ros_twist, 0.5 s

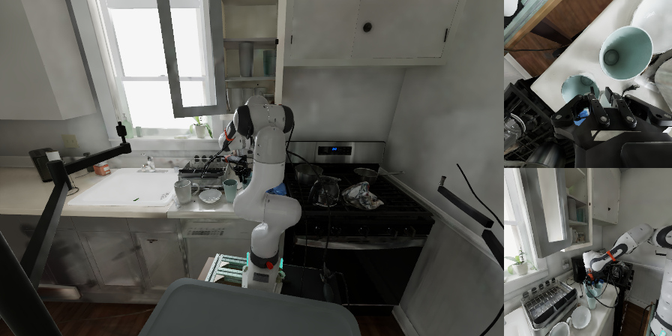R 471 199 126, -8 -11 -99, 49 86 -14, 32. Camera -655 -66 705, 90 17 -39, 18 -98 0

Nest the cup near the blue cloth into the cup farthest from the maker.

twist: {linear: {x: 0.001, y: 0.000, z: 0.001}, angular: {x: 0.00, y: 0.01, z: 0.01}}
gripper: {position: 0.000}
